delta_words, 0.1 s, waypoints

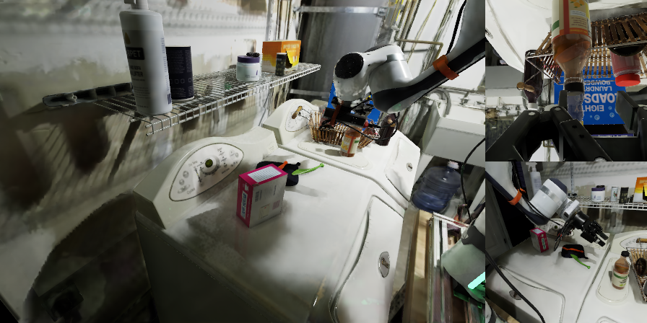R 438 278 881, 46 59 66, -81 -1 58, 50. Camera 499, 3 51 86, 100 -6 0

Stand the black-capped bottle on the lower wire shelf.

R right 17 down 4 away 8 tipaway 1 tipright 1 close 1
